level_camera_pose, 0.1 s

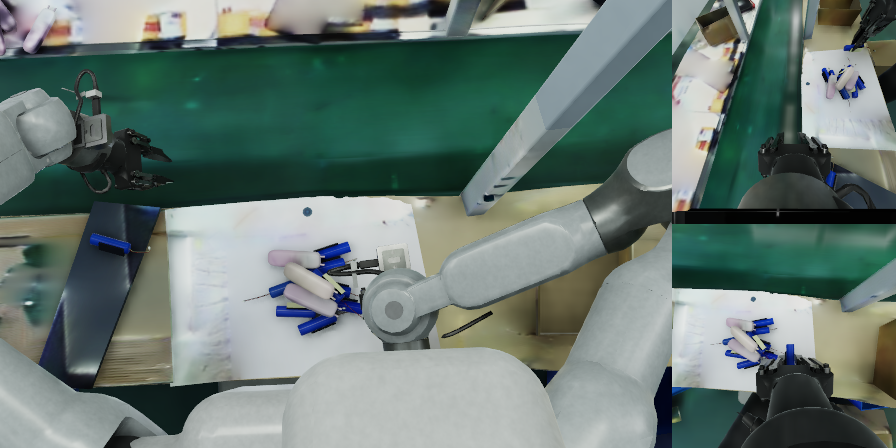R 80 1250 107, -2 99 13, 99 0 15, 23. L -277 1220 308, 43 90 5, 13 0 -99, 35. Camera 1321, 0 98 18, 100 0 0
R520813277498599513599500515023 L431805327543590505513500401035

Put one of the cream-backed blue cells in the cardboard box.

R525805277498599514599500514000 L431805327543590506513500401036
